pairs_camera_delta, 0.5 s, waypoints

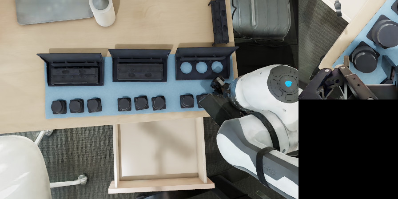R 230 -3 779, -4 7 100, -67 -75 3, 57. Camera 793, 4 -7 -100

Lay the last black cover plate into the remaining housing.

position x=+4 y=-47 z=-92 rotation rx=+2.2 ry=-0.2 rz=-11.1 grip=+18
